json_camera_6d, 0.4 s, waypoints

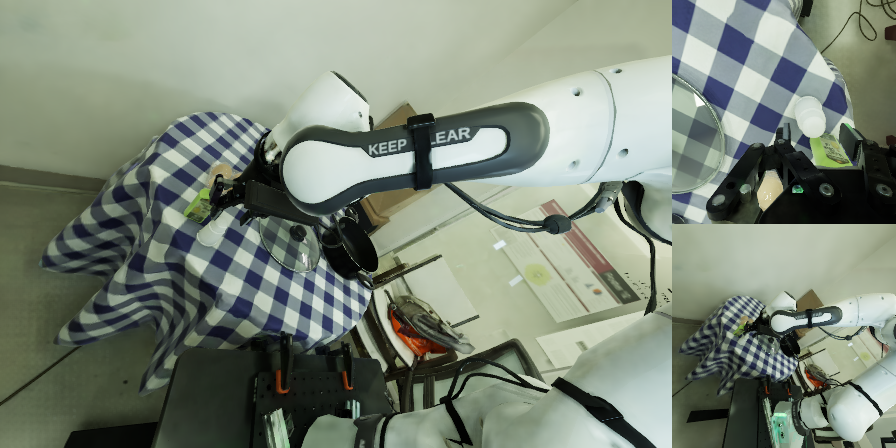R -224 -13 469, -72 53 45, -63 -21 -75, 56. Camera 461, 73 -52 -45
{"arm": {"position": [-0.224, -0.013, 0.469], "rotation": [0.299, 0.820, -0.488, -0.630, -0.214, -0.746], "gripper": 0.056}}

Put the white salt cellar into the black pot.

{"arm": {"position": [-0.251, 0.000, 0.485], "rotation": [0.288, 0.827, -0.482, -0.622, -0.222, -0.751], "gripper": 0.056}}
